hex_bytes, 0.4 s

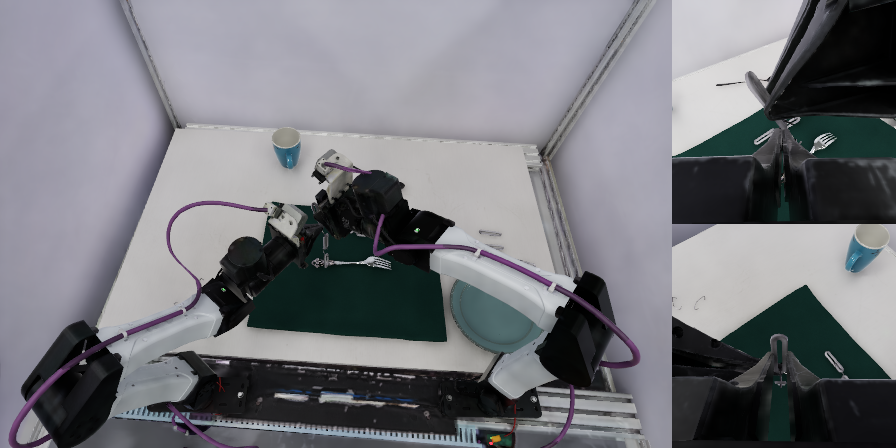R -23 666 461, -70 40 60, 65 -1 76, 12. L -30 708 452, 65 1 76, 76 -1 -65, 1. Camera 930, 1 84 55, 100 -1 0

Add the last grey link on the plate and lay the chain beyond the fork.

7FD8058027F7805801F0A7F07FD8018197E4806E26
